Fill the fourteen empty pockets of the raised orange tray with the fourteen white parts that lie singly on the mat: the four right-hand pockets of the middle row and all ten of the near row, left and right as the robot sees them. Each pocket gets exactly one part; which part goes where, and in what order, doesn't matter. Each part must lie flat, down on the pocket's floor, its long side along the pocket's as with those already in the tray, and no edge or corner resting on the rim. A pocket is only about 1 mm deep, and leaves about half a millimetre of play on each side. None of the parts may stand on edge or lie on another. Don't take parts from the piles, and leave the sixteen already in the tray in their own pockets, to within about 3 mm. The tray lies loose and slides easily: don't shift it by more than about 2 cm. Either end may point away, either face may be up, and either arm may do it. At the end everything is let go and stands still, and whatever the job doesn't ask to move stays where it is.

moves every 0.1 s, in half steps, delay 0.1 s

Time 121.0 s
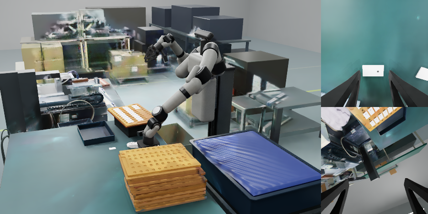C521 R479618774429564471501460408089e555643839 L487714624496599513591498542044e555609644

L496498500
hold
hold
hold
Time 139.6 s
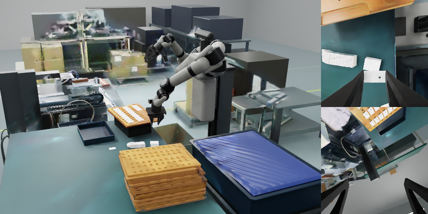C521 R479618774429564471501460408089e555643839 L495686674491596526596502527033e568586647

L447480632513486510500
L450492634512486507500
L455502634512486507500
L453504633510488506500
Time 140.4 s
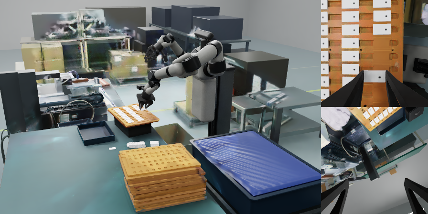C521 R479618774429564471501460408089e555643839 L476682724476590537589505546033e541598656

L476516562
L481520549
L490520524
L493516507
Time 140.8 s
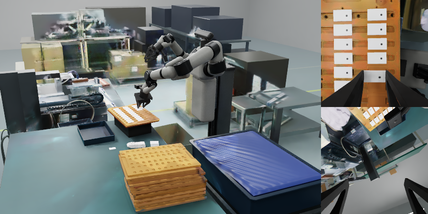C521 R479618774429564471501460408089e555643839 L473686736477590537589504545033e533604663

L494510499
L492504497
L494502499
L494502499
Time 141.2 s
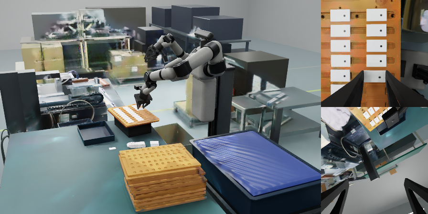C521 R479618774429564471501460408089e555643839 L472687736477590538589504546033e532605663

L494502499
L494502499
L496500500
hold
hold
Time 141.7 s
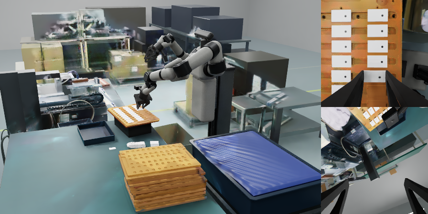C521 R479618774429564471501460408089e555643839 L472687736476590537589504546033e532606663

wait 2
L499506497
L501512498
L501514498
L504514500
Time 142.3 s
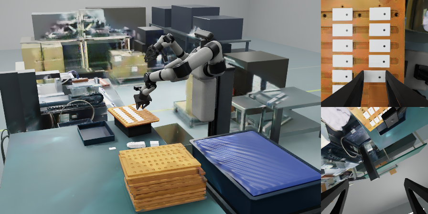C521 R479618774429564471501460408089e555643839 L471689735476590537588505546033e532606663

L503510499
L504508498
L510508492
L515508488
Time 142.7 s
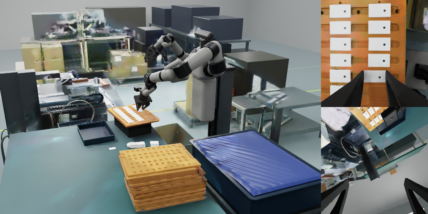C521 R479618774429564471501460408089e555643839 L472690735476590536589505546033e532607663

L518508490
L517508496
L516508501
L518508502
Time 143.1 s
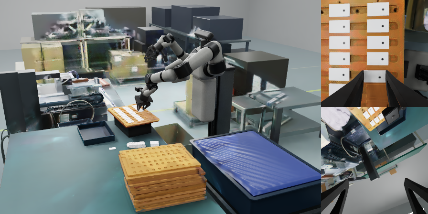C521 R479618774429564471501460408089e555643839 L473690735474589537589507546033e533607662

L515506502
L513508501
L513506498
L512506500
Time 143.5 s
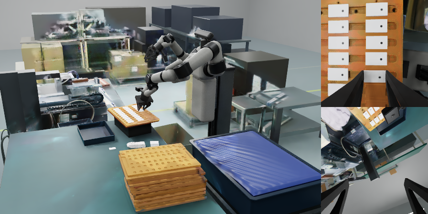C521 R479618774429564471501460408089e555643839 L473690735474589537588507546033e533607662

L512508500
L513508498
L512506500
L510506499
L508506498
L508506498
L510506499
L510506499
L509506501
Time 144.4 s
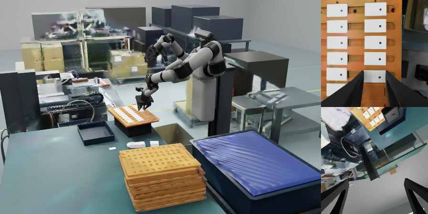C521 R479618774429564471501460408089e555643839 L474690735474589537588507546033e533607662

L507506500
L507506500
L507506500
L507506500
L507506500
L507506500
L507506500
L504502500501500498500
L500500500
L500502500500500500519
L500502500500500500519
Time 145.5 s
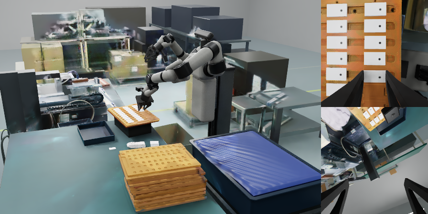C521 R479618774429564471501460408089e555643839 L474690735474589537588507546037e533607662

L497498501500500500511
L496496500
L497496501
L497496501
L497492501
L497486501
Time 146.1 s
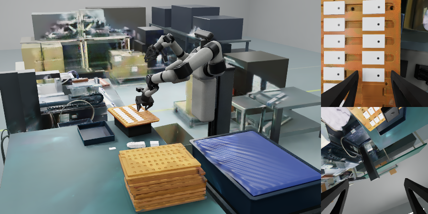C521 R479618774429564471501460408089e555643839 L474690735475590537588506546050e533607662

L499478497502500501495
L499470494501500503495
L506466464
L516466437
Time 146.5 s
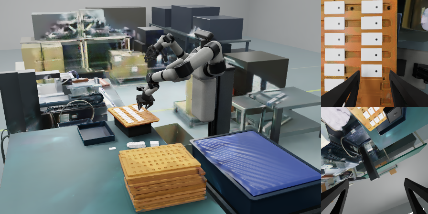C521 R479618774429564471501460408089e555643839 L476688734476590537589505546046e535605660

L527476395497494501500
L538486370494492499500
L546490361491490495500
L544488360490490496500
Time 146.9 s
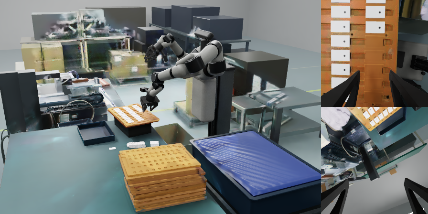C521 R479618774429564471501460408089e555643839 L485685714479592534587502549046e549596651

L542492364490490496500
L545498363490488494500
L544512365490488494500
L543522366489488495500
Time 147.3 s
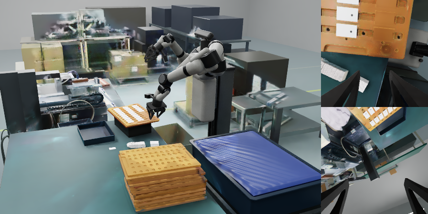C521 R479618774429564471501460408089e555643839 L496686687483595526584500555046e566589646

L543534366488488493500
L544540372488490493500
L542544375490492494500
L548550377493492493500
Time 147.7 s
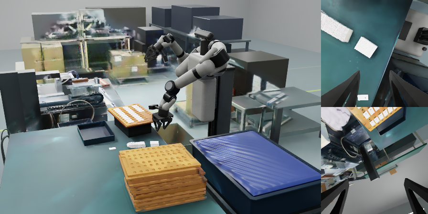C521 R479618774429564471501460408089e555643839 L505693660487598516579500561046e576588644

L545550385493492496500
L542546394495494497500
L534544415
L528546428498500499500
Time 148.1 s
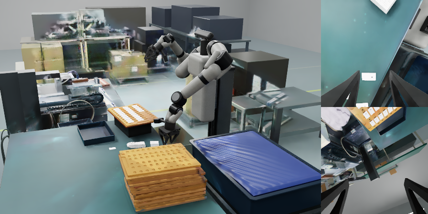C521 R479618774429564471501460408089e555643839 L515704635491599511576500565046e579592643

L517546457
L508546476
L491532495
L483520504
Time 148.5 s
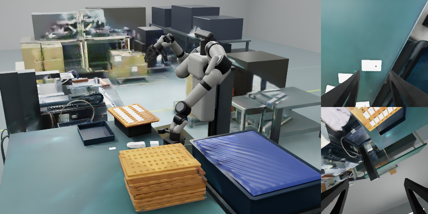C521 R479618774429564471501460408089e555643839 L520712629493599512575497566046e578596641

L483506501
L482498498
L485494498
L485494498
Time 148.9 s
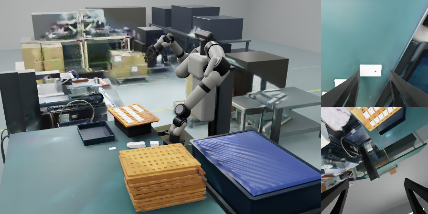C521 R479618774429564471501460408089e555643839 L520714629493599512575497566046e576597641

L485496498
L485496498
L489496498
L496498500
hold
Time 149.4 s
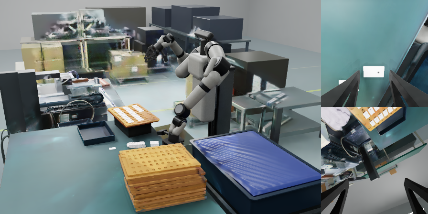C521 R479618774429564471501460408089e555643839 L518714629492599511576499565046e576597641

hold
L497504501
L499510502
L501514503
L502514504
L501510503
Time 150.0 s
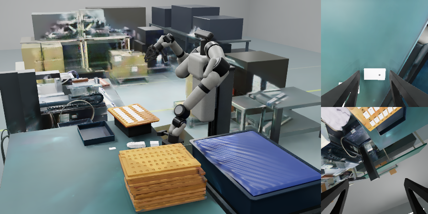C521 R479618774429564471501460408089e555643839 L518715629491599511576499565046e575598641

L499508502
L502506501500500500495
L502506501500500500495
L502504501500500500495
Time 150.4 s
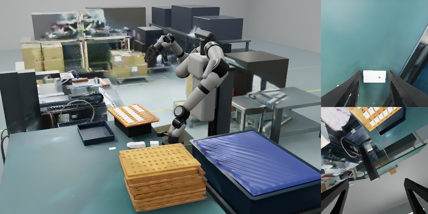C521 R479618774429564471501460408089e555643839 L518716629491599511576500565042e575599641

L503504502501500498495
L502504501501500498495
L503504502501500498495
L503494502501500498495
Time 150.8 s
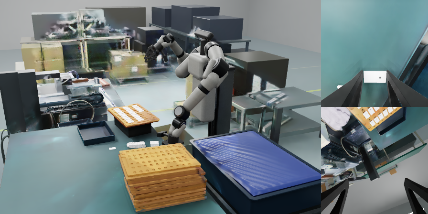C521 R479618774429564471501460408089e555643839 L518717629491599511576500565035e575599641

L504484500501500498495
L505468496500500500495
L509458494500500500495
L510466492498498499495
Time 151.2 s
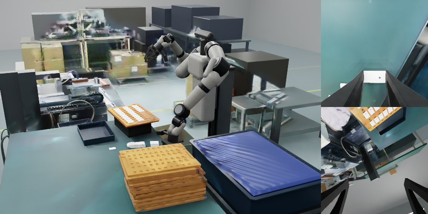C521 R479618774429564471501460408089e555643839 L517713630490599512576500565033e576597641

L508478495499498497508
L509490501
L509496501
L510500499
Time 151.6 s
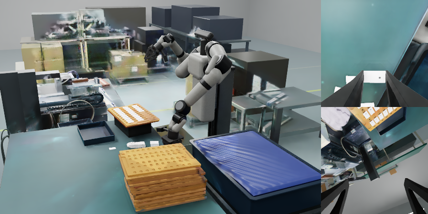C521 R479618774429564471501460408089e555643839 L517709629489599511576501565033e578595641

L510500499
L510498499
L507498500
hold
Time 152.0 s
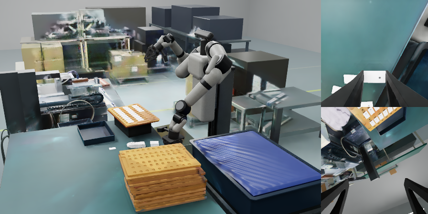C521 R479618774429564471501460408089e555643839 L518709629491599511576500565033e578595641

hold
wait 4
L501490498
L501478498
L492458516
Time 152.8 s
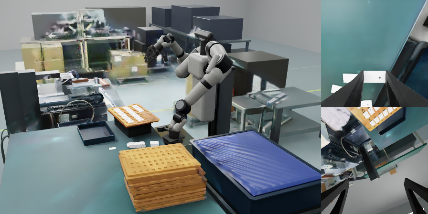C521 R479618774429564471501460408089e555643839 L519708629491599512576499565033e579593642

L481446538
L462444577504504505500
L451448599505506508500
L444454618506508509500
